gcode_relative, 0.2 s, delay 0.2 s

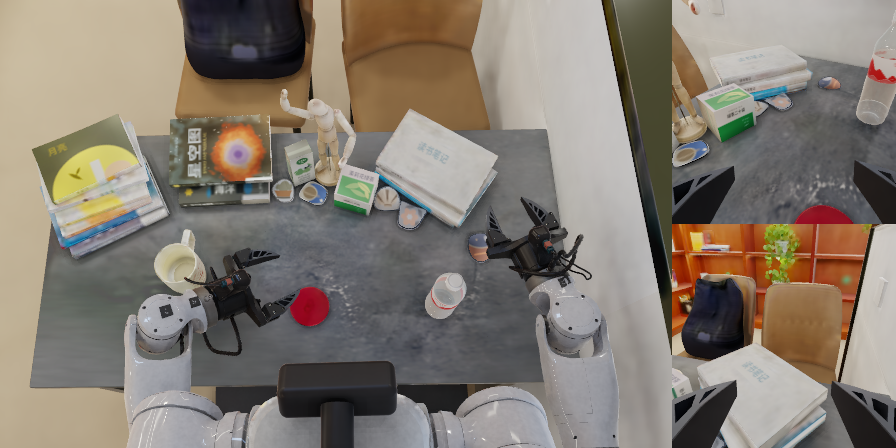R 424 -321 228, 94 25 -24, 26 -97 1, 63. L 318 109 164, 45 -78 -43, -86 -50 2, 90. Camera 13 -9 1305, 34 1 -94, -1 -100 -2

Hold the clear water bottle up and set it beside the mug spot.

T1 G91 G1 X-11.0 Y-1.4 Z3.8 A0.0 B-0.4 C0.0 S61.6
T2 G91 G1 X-1.8 Y-11.4 Z-1.0 A-0.5 B-0.4 C-1.2 S89.8
